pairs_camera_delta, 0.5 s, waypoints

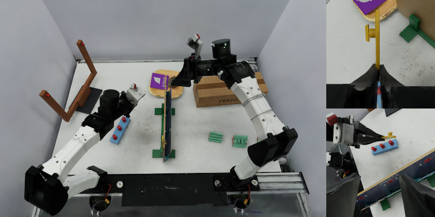R 55 -113 766, -91 -2 42, 39 -40 83, 56. L -133 -26 900, 49 -40 78, 70 71 -8, 4. Camera 959, -2 -51 -86

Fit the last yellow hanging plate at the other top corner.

R: position x=+0 y=+1 z=-6 rotation rx=-1.6 ry=-0.2 rz=+0.1 grip=-1 | L: position x=+93 y=-56 z=-99 rotation rx=+26.7 ry=+10.8 rz=+18.7 grip=-4
